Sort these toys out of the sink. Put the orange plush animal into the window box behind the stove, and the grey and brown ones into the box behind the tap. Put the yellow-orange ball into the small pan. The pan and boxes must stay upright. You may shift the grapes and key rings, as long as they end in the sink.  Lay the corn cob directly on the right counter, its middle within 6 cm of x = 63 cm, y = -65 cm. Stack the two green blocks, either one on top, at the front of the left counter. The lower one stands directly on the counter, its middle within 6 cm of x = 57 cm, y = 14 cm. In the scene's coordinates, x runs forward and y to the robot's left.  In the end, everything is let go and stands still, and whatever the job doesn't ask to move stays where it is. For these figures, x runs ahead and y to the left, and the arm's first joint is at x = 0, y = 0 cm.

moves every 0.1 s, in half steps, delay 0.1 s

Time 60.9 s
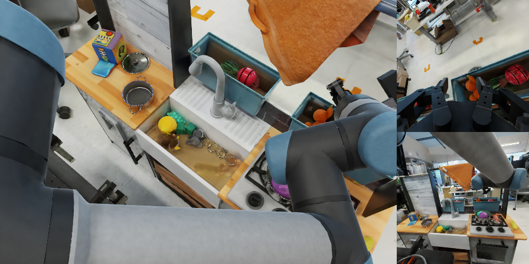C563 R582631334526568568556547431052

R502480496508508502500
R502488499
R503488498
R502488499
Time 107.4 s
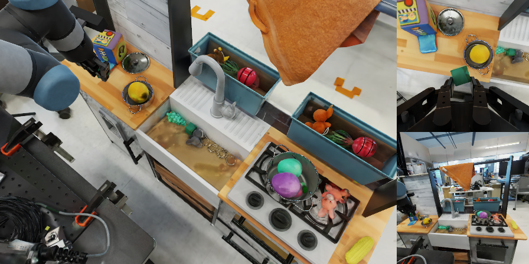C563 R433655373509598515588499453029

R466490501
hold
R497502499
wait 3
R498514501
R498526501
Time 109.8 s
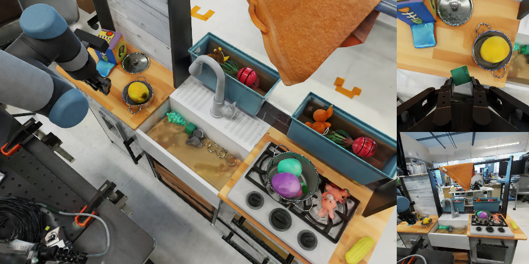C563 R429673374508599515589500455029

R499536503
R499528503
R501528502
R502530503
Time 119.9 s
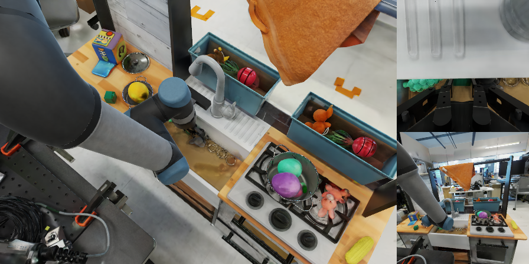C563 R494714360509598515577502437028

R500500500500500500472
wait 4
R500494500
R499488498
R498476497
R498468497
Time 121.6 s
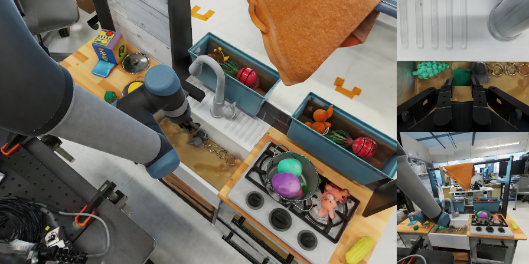C563 R492703357517598508579492439028

R500486500499498494490
R502492503
R501494502
R501492502
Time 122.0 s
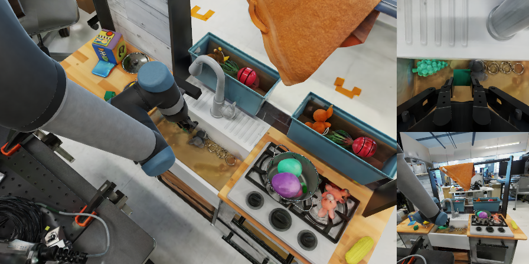C563 R492702356520598507579488440028

R501492502
R501494502
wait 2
R482480506500496500490
R432432514502484503490
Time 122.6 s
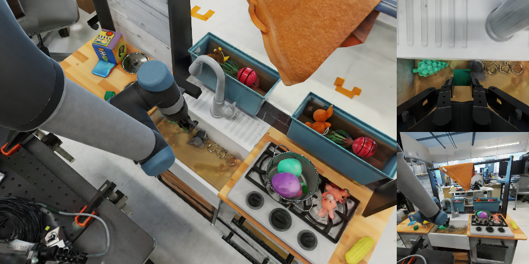C563 R491701357521598507579488440028

R367378518506472506490
R320348513510464508490
R316358503510466508490
R364402497507474505490
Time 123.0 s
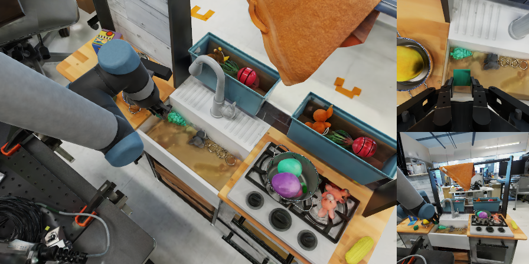C563 R468680359515598513588493454028

R432454496504486502490
R483490498
hold
hold
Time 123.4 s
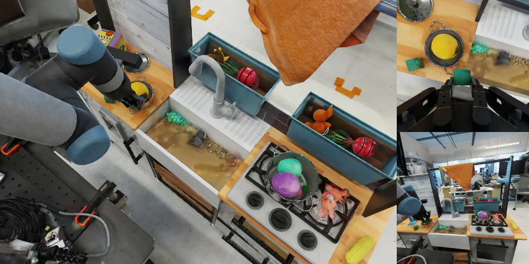C563 R455671358512598517592495461028

hold
R449498528504486502490
R350490572511458510490
R305486586513446514490
R369490554510464508490
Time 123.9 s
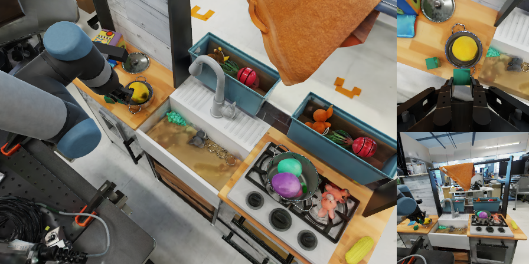C563 R440670365506597522597499475028

R458496515503488501490
hold
hold
hold
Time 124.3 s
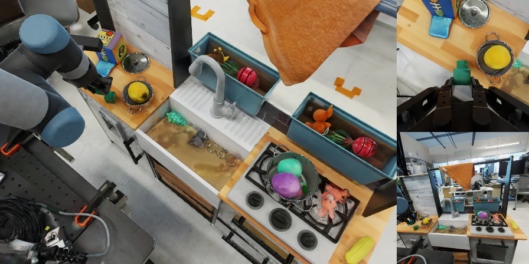C563 R429669370502597525599502485028

hold
R502510508
R503516517
R504522523
R502526520
R503530517
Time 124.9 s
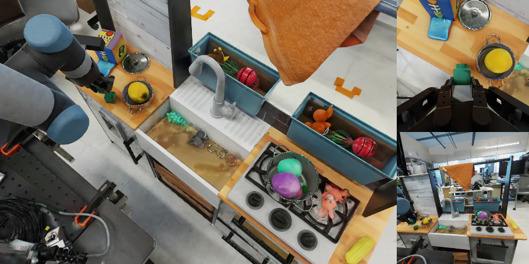C563 R430671373502597525599502486028

R501534513
R502528511
R500524507
R500520504
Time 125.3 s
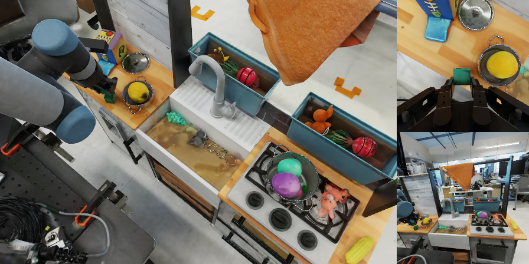C563 R430676375502597525599502486028

R499520503
R501520502
R501520502
R500514500
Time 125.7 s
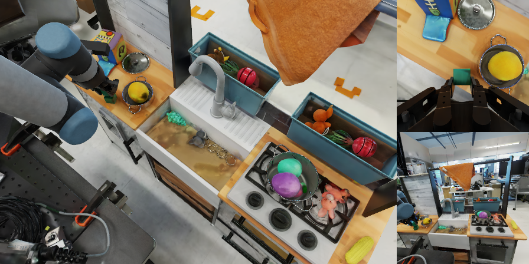C563 R430679376502597525599502486028

R500510500
R500504500498502501519
R500504500498502501519
R499504498500502500519
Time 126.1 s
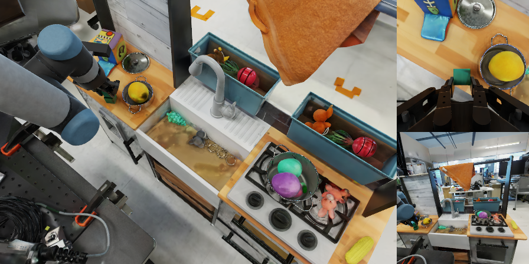C563 R430680376502597525599502485030

R500502500500500500515
hold
hold
hold
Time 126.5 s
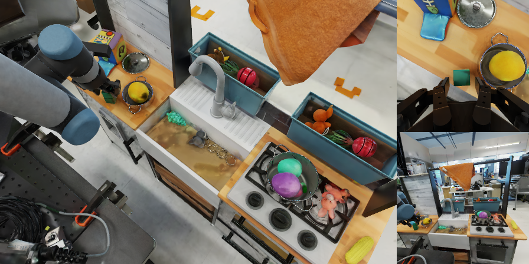C563 R430680376502597524599502485047

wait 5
R498490497
R499478494
R500468493501500502500
R501476495
R501474495502500503500
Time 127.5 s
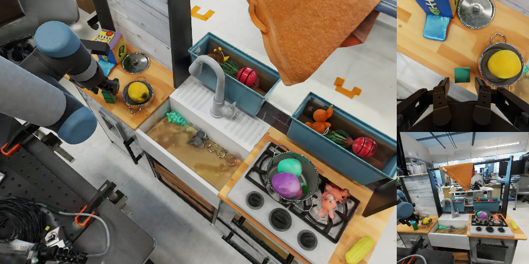C563 R430677375501597525599503485047

R502472492500498504500
R504464491501498506500
R503476494
R502476492501500506500
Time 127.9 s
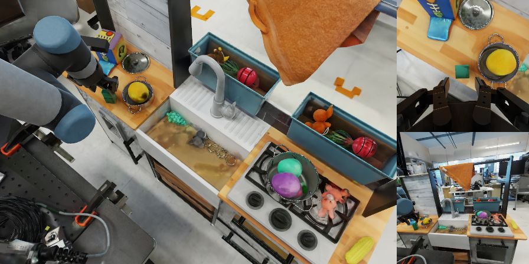C563 R430673373498597525599506486047

R503474489501498509500
R504466486502498511500
R505476493502498508500
R504476491502498511507
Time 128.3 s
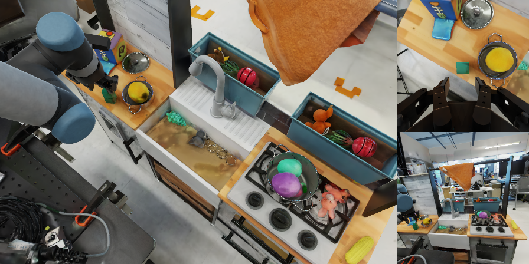C563 R430669372493597525599510486047

R506474487501498513507
R507466484503498517506
R508476490502498511500
R505486497
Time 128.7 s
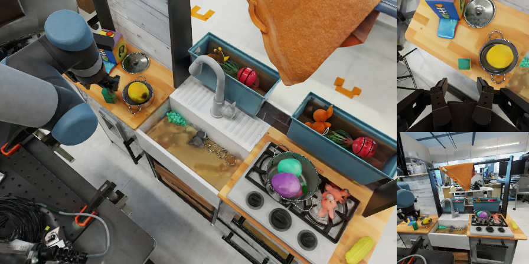C563 R431665369484595525597519487054

R505494501
R504496502
R504496502
R504496502
R503496501
hold
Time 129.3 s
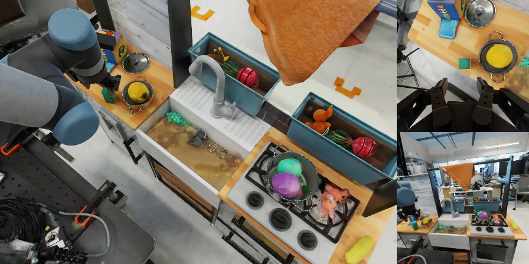C563 R431664369483595525597521488054

hold
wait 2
R543516498499506498500
R651558485496522493500
R779614450490542487500
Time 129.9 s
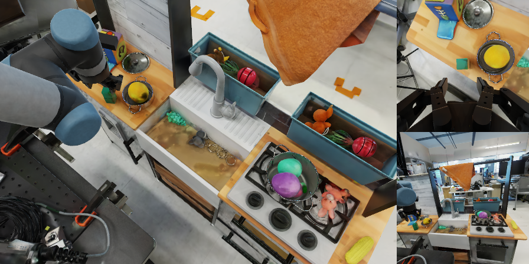C563 R436665369485595526597520486054

R720594452490534492500
R734612416488538491500
R723620395488538491500
R694606405490534492500
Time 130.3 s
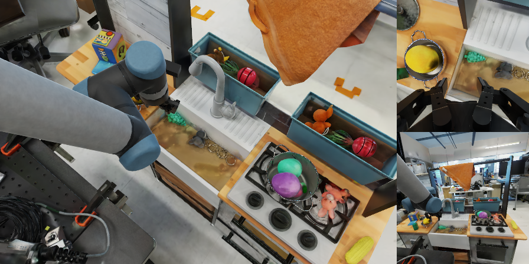C563 R479683358496597522592512463054

R605566434495520496500
R533524474497508499500
R527520482497506499500
R497506499
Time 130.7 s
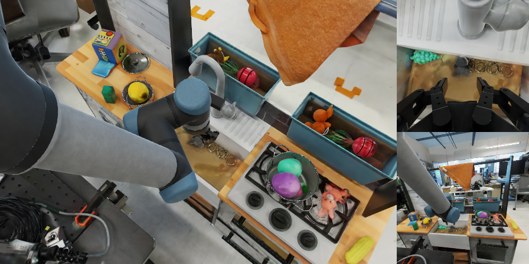C563 R500694347502598519587508451054

R498504501
R499504498
R499506498
R497504499
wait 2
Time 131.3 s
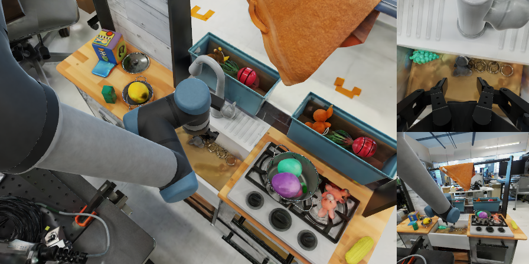C563 R500695346502598518587508451054

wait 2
R504510507503502498500
R505520513505504497500
R508528518507506496500
R505524516505504497500
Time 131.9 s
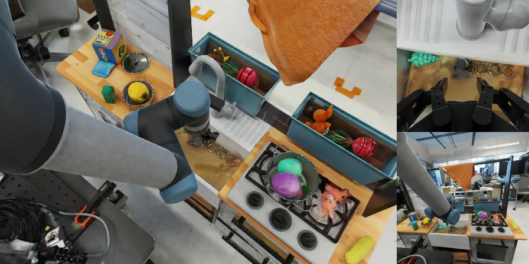C563 R501697348504598520586507449054

R505524513
R504526514503502498500
R504530514
R503526512
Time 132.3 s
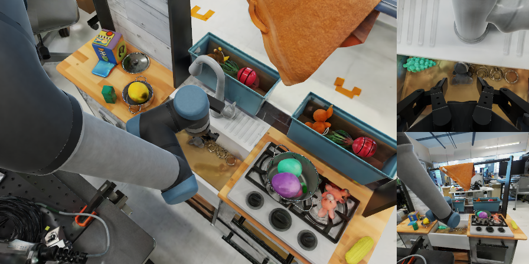C563 R502702350506597522585507448054

R502526511502502499500
R503528512
R503534512
R503528510
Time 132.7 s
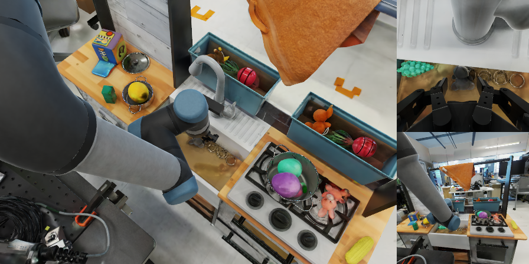C563 R503706352507597523584507447054

R501522506
R501516506
R500516507
R501516506
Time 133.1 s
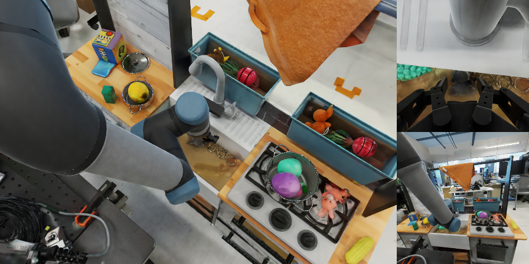C563 R503710353507597523584507447054

R500516504
R501516506
R500512504
R500506504
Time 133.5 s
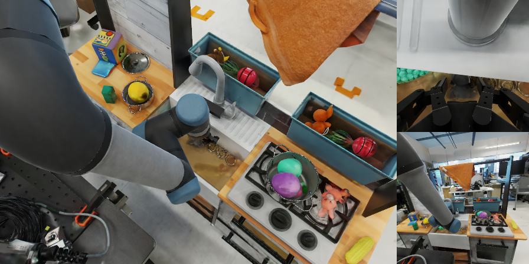C563 R503713354507597523584507447054

R500502500502500499460
R500502500502500499460
R498502501502500499460
R498502501501500502461
